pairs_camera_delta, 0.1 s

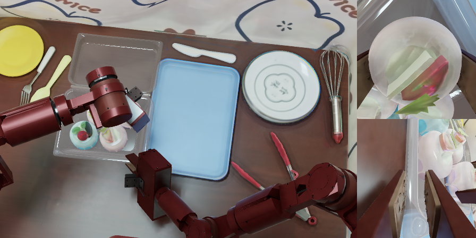R -112 102 1146, -54 -45 71, 6 -87 -49, 13. L -124 -15 1171, 7 23 97, 70 68 -21, 59. Camera 1167, 0 -30 -95

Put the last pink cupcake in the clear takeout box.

R: position x=+0 y=+0 z=+0 grip=-10 | L: position x=-1 y=+6 z=+13 rotation rx=+0.0 ry=+0.2 rz=+0.1 grip=-11
